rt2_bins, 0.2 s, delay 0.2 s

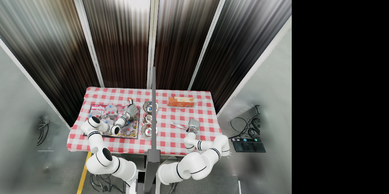R 412 -312 47, 17 44 -88, 94 -34 1, 59, tips -27 89 124, -40 136 139, -35 88 77, -47 85 61, -66 89 51. L 504 168 62, 27 25 -93, 68 -73 0, 93, tips 9 76 135, 22 156 141, 29 86 94, 42 85 73, 60 88 60. Camera -195 20 1352, 56 2 -83, 7 -100 2

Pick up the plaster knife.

0 128 128 128 128 128 128 120 128 128 128 128 128 128 128 128 128 128 128 128 128 128 128 128 128 132 128 128 128 84 128 128 128 128 128 128 128 128 128 128 128 128 128 128 128
